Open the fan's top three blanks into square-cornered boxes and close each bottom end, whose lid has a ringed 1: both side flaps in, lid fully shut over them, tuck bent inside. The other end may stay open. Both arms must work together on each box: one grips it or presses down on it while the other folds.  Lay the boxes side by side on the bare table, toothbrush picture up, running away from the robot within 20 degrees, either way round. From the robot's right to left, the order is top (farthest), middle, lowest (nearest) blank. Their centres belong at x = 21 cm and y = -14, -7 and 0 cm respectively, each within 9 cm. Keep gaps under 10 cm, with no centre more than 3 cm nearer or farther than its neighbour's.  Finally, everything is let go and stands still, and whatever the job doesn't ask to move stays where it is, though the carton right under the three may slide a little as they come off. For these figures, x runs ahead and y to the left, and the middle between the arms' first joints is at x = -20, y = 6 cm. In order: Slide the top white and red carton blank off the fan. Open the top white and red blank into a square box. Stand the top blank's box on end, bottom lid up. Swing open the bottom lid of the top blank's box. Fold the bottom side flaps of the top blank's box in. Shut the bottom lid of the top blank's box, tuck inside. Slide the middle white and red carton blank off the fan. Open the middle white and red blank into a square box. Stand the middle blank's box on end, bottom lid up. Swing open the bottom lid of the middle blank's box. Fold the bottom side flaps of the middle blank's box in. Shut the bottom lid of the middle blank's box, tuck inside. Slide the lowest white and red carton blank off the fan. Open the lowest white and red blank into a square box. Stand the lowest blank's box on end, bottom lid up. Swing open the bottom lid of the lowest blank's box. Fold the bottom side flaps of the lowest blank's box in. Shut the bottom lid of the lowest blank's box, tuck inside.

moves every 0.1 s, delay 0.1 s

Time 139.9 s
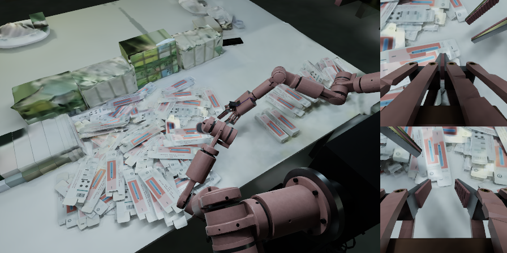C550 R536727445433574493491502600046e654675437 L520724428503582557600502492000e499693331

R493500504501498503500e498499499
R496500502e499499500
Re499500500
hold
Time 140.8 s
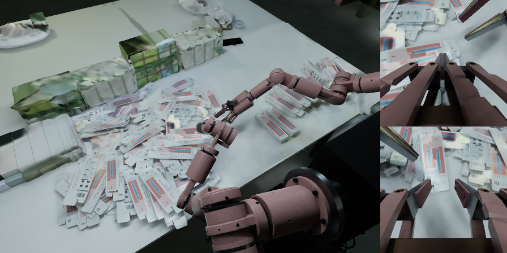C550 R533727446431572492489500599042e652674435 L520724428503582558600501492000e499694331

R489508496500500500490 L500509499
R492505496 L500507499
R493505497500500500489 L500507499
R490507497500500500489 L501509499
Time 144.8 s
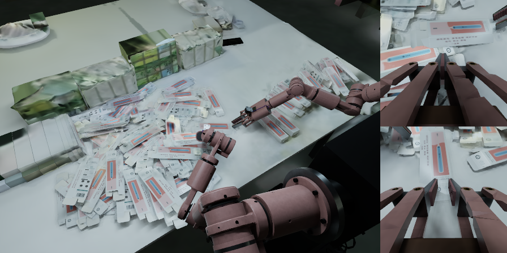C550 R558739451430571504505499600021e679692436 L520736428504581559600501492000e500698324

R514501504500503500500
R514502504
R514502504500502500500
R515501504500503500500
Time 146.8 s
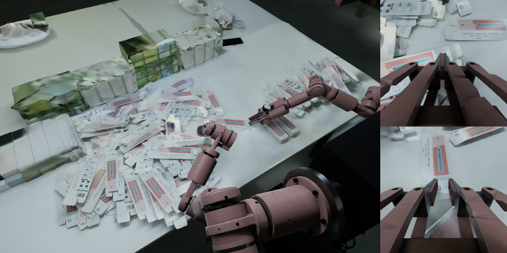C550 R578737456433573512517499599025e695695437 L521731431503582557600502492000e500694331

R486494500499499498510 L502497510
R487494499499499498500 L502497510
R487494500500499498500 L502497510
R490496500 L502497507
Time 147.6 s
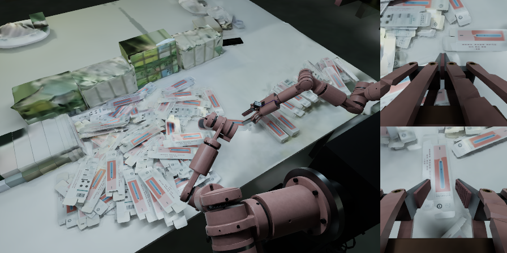C550 R566735456438578509513499599050e679690439 L522729440503582557600502492000e502690337

R486498499500499498500 L502498510
R488499500 L502498508
R487498500500499498516 L502499508
R486500499499498497516 L502500509
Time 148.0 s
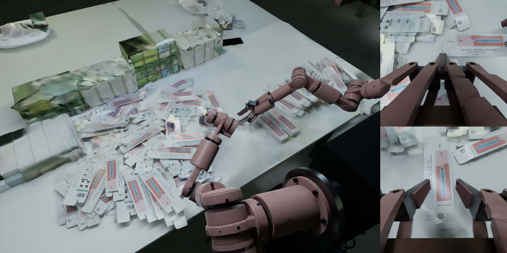C550 R562735456440580508512499599055e673687439 L523729443503582557600502492000e503688340

R486501499499499498511 L502499510
R487501500500499498500 L502499510
R487501499500499498500 L502499509
R488500499500499498500 L501499508
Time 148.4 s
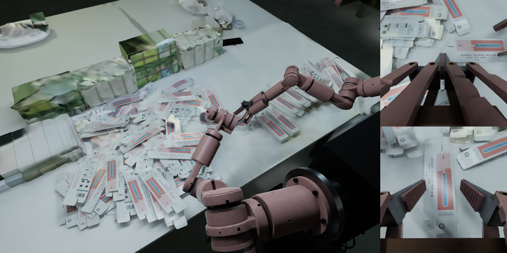C550 R556735456443582507510499599065e666684439 L524729447503582557600502492000e504686342

R493500499 L501500504
R494501500500499499517 L501501503
R493503500500499498517 L501501505
R492502500499500498512 L501501505
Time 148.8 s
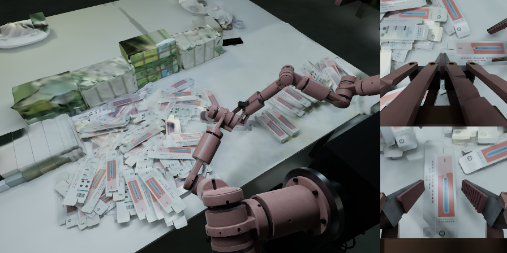C550 R553736456445583506508499600078e661681438 L524729449503582557600502492000e505685344

R493501500 L501501505
R494501500500499499500 L501501504
R494502500 L500501504
R494501500500499499500 L500501504
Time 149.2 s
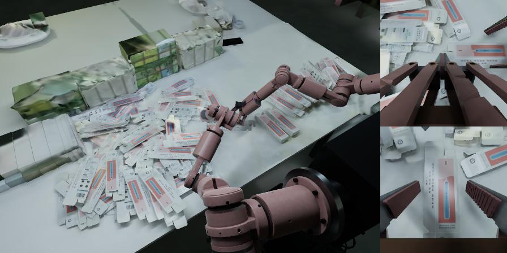C550 R550737456446584505507499600081e657678437 L525730451503582557600502492000e505684345

R496501499 L501501503
R496501500 L501500502
R496502500500500499500 L501500502
R497501500 L500501503
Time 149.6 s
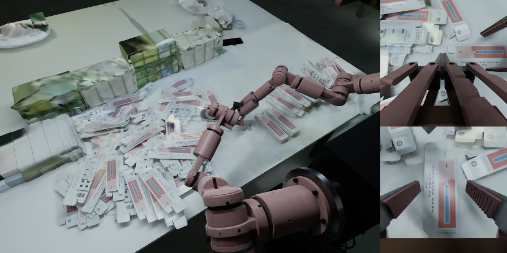C550 R549738455448585504507499600081e655677437 L525730452503582557600502492000e505684346

R498501500 L500502501
R500502500 L500502500
R500502500 L500502500
R500502500 L500502500
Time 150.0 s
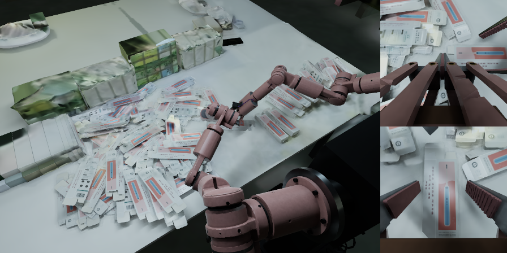C550 R548738456447585504507499600081e654676436 L525731453503582557600501492000e506683346

R500503500 L500502500
R500503500 L500502500
R500502500 L500503500
R500502500 L500503500
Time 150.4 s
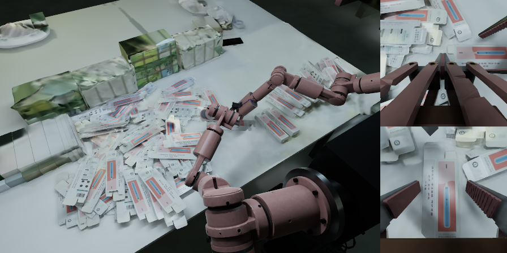C550 R548739456447585504507499600081e654676436 L525732453503582557600501492000e506684346

R500503500 L500502500
R500503500 L500502500
L500502500
R500502500 L500502499
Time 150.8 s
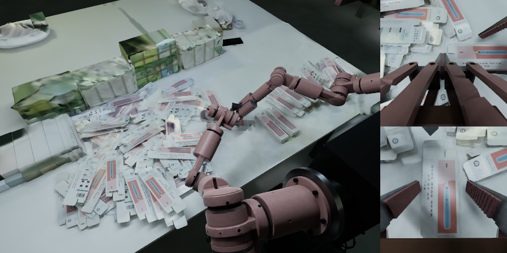C550 R548740456447585504507499600081e654676436 L525733453503582557600501492000e506684346

L500502500
hold
hold
hold
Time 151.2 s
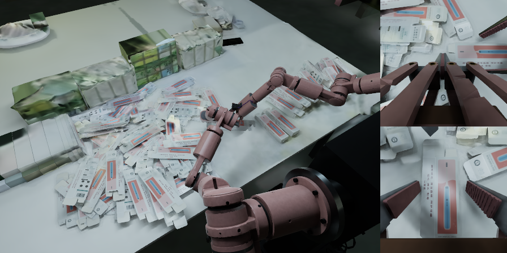C550 R548740456447585504507499600081e654676436 L525733453503582557600501492000e506684346

hold
R500503498 L502502502
R500504497 L503503503
R500504496 L503503503
R500504497 L503502503
R501503498 L503502503
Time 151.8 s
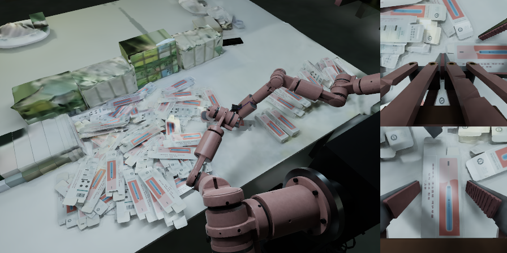C550 R547742455447585504507499600081e654677435 L526735454503582557600501492000e507684346

R501502499 L503502503
R501502500 L502502503
R502502500 L502502503
R502502500 L502501502
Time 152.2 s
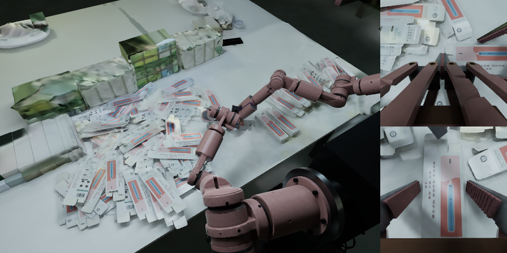C550 R548743454447585504507499600081e655678435 L527736455503582557600501492000e508683347

R501502500 L501501501
L501501501
R501501500 L501501502
R502501500 L502501502
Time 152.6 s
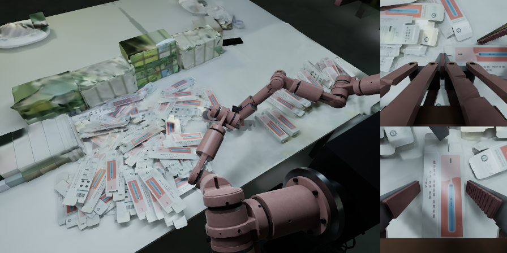C550 R548743454447585504507499600081e655678435 L528736456503582557600501492000e508683347

R501501500 L502501501
R501501500 L501501501
R501501500 L501501502
R501501500 L502501502
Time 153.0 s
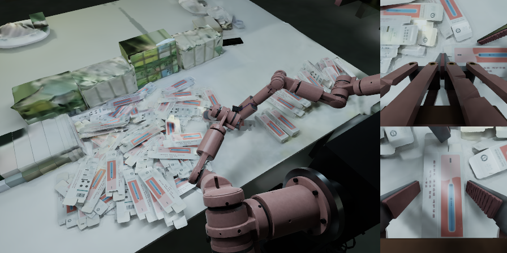C550 R548743454447584504507499600081e655678435 L528737456503582557600501492000e509682348

R502501499 L501501502
R502502500 L501501502
R501502500 L502501501
L502501501
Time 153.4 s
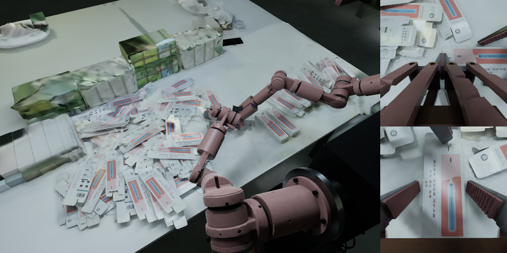C550 R548743454446584504507499600082e656679435 L529737457503582557600501492000e509682348

hold
hold
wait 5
R501500500500500500490
R502499500500500500490 L500501500
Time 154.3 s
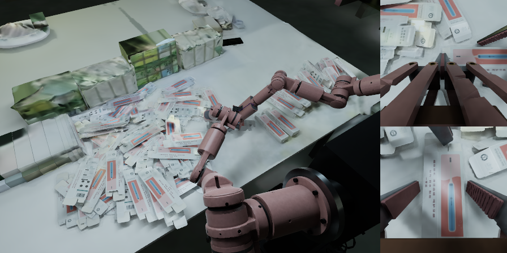C550 R548743454446584504507499600081e656679435 L529737457503582557600501492000e509682348

R502499501500499499492
R501499501500499499495 L500501499
R501499501500500500488
R502499501500500500488 L499502499
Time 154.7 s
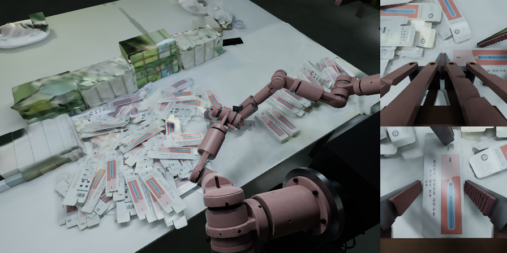C550 R549742453447585503506500600074e656678435 L529737457503582557600501492000e509682348

R502499501501500500489 L499502499
R502500500501500500490 L500502499
R501500500500500500490
hold
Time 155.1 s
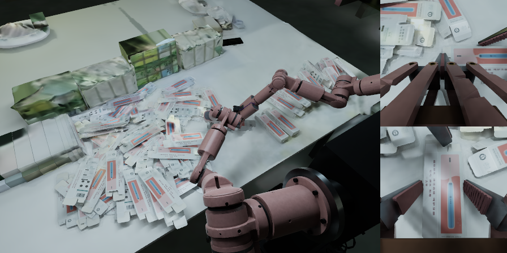C550 R549742454447585504507499600073e656679435 L529738457503582557600501492000e510682348

hold
hold
R501500500 L500502499
R501499500 L500503498
L500503498
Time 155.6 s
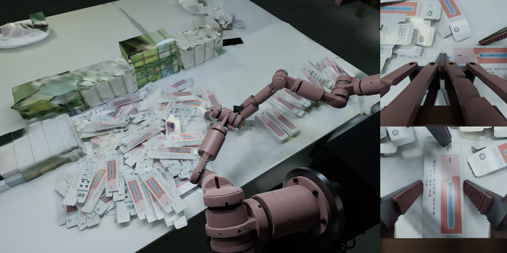C550 R550742454447585504507499600073e657679435 L530738457504582557600501492000e510683347

R500498500502500500490 L500503498
R500497500 L500503498
R500497499502500500490 L500503498
R500497500503500500490 L499503498
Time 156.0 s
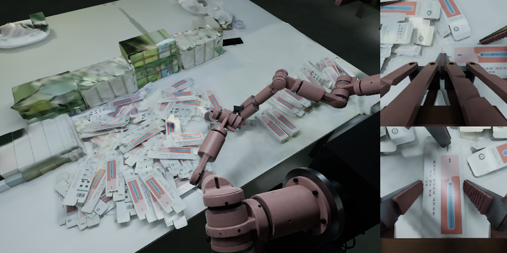C550 R550742454448585507506495600073e657679435 L530739456504581558600501492000e509684347

R500498499503500500490 L499502498
R500498499504500500490
R501497499505500500490
R501497499505500499490
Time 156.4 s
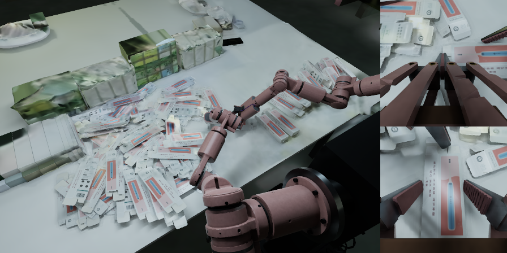C550 R550741454448584512506490599073e657680435 L530739456504581558600501492000e509684346

R500498500504500499490
R500497499504500500490
R500497499504500500491
R500498498504500500491
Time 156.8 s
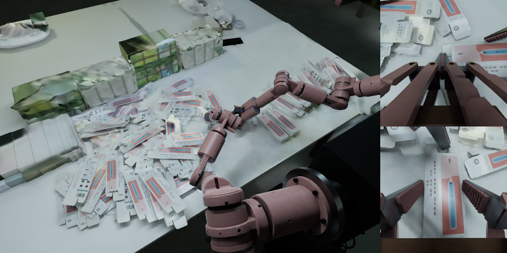C550 R550740454448584517506483598070e657680434 L530739456504581558600501492000e509684346

R501498498504501500491
R501498499503501500490
hold
hold
